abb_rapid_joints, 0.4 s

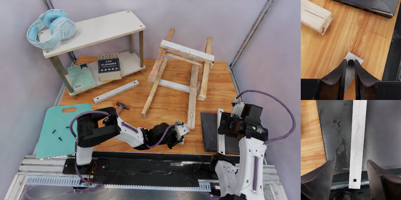R joints -21 39 40 -56 -7 -9, 164 -354 126, 56 -9 -82, -16 -99 0, 56. L joints -73 110 46 39 -1 0, 145 -153 42, 28 -87 -41, -95 -32 1, 9. Camera -173 15 846, 57 -1 -82, 3 -100 3
T_ROB_R: MoveAbsJ [-20.9,39.5,39.7,-55.9,-7.0,-9.4], vmax, fine, tool0;
T_ROB_R: g_MoveTo 55.7;
T_ROB_L: MoveAbsJ [-72.5,109.6,46.4,39.0,-0.8,-0.4], vmax, fine, tool0;
T_ROB_L: g_MoveTo 9.3;

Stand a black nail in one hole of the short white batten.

T_ROB_R: g_MoveTo 54.8;
T_ROB_L: MoveAbsJ [-72.6,107.6,46.7,35.5,-1.0,-0.3], vmax, fine, tool0;
T_ROB_L: g_MoveTo 23.8;
